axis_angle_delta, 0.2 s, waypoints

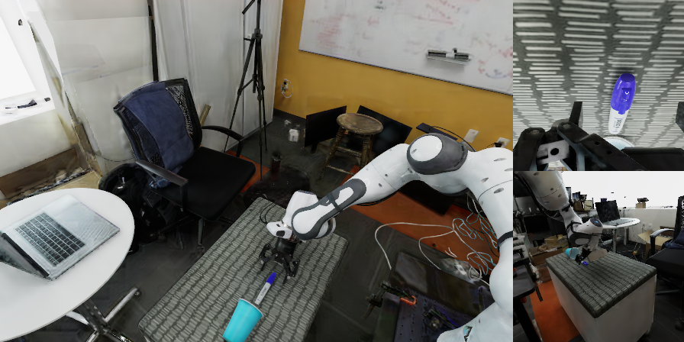R 534 -36 29, -1 56 -83, -100 0 1, 88. Camera 360 471 951, 38 -68 -62, -85 -52 6

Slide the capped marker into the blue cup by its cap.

position: 0.3 -0.3 -1.1; rotation: -0.99 -0.04 -0.11 1.2; gripper: 8.8
